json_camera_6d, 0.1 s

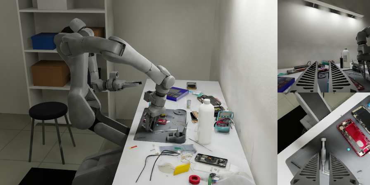R 64 201 1793, -21 81 55, 75 -22 62, 30. L -2 -58 2099, 88 -3 -47, -44 31 -85, 34. Camera 824, 0 -94 -34
{"right": {"position": [0.064, 0.201, 1.793], "rotation": [-0.625, -0.539, 0.565, 0.753, -0.223, 0.619], "gripper": 0.030}, "left": {"position": [-0.002, -0.058, 2.099], "rotation": [-0.166, -0.951, -0.259, -0.436, 0.307, -0.846], "gripper": 0.034}}

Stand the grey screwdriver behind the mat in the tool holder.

{"right": {"position": [0.063, 0.203, 1.793], "rotation": [-0.627, -0.537, 0.565, 0.751, -0.222, 0.622], "gripper": 0.030}, "left": {"position": [-0.002, -0.058, 2.099], "rotation": [-0.165, -0.952, -0.259, -0.436, 0.306, -0.846], "gripper": 0.036}}
